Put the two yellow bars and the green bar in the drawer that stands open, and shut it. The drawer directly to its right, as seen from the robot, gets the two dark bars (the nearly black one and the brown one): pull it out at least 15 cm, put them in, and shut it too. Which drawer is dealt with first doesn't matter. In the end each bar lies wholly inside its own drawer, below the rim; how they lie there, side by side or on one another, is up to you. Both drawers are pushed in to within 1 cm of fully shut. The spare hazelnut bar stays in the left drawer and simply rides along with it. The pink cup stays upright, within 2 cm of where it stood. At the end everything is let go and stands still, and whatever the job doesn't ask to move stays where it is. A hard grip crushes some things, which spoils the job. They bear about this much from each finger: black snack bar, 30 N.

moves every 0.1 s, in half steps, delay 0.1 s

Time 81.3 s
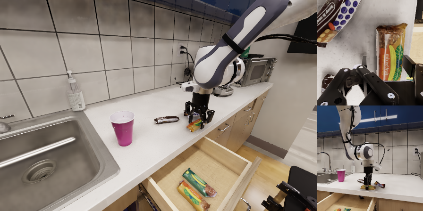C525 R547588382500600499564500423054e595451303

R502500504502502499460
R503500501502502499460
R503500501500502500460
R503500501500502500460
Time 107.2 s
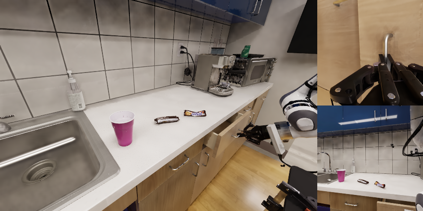C525 R623620404433556549463418544008e656479321

R589498410483504483492
R591498407483504482492
R584498415485504483492
R589498410483504482492
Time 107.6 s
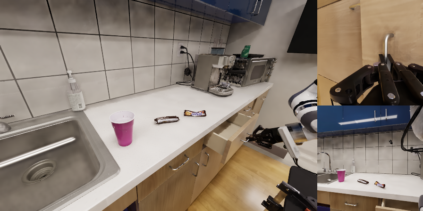C525 R631620395436562546460422549008e656474318

R589498410483504482492
R584498415484502481492
R580496421485504483492
R571496430488504484492
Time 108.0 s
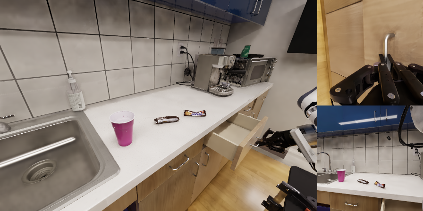C525 R638620386439567542456427553008e656470316

R564496439489504485492
R557496447491502485492
R553496453491502486492
R546496461492502488492
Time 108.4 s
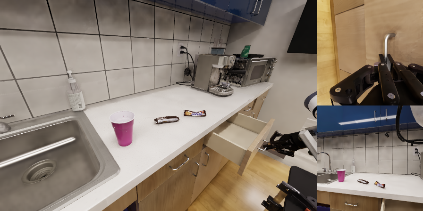C525 R643620380441570540454430555008e656468314

R544496462492504488492
R543496465492504488492
R544496462492504488492
R546496461492502488492
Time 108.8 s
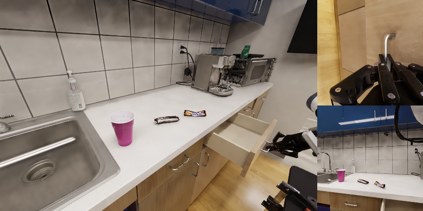C525 R644620378442572539453432556008e656467313

R543496465495502489492
R538496469495502489522
R535496475496502491522
R533496476496502491522
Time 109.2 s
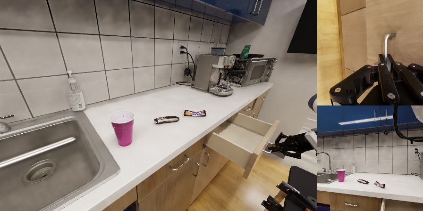C525 R647621377444574538452434558018e656466313

R519492480497502495512
R510492484
R502490486
R500492485
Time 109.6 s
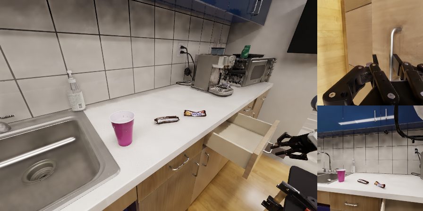C525 R650620376446575538451435558031e656466312

R499494487
R496498491
R496500495
R495500503
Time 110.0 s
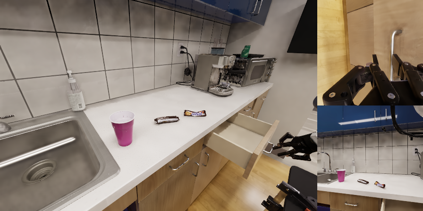C525 R650620373446576537451436559031e656464311

R496500506
R499500507
R501500506
R503502505
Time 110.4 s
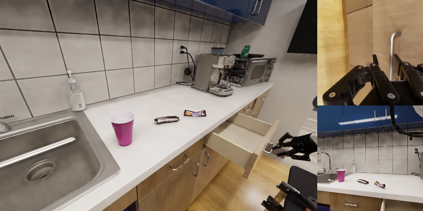C525 R649620373446575537451436559031e656464311

R503502505
R503502505
R503502505
R502502504
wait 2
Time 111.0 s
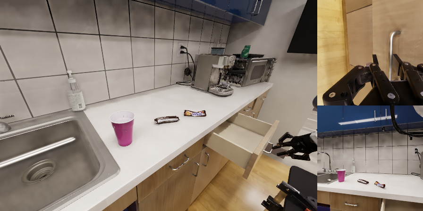C525 R650619374446575537451436559031e655464310

hold
R514482491
R527462483
R533430476503488497500
R528400474506476493500
R512380474507464490500
R498370477508456490500
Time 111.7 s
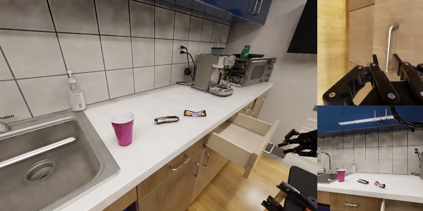C525 R656611373446577534442437552031e653459306

R482374480509452487500
R469384481509452487500
R454398486507450486524
R447410489507450486524
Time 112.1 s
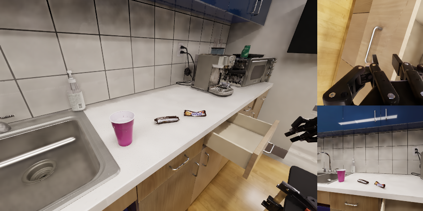C525 R655594373445580525427440531033e646449299

R437422498507450486521
R431432503508450485512
R420444508508450485500
R412452514508450485500
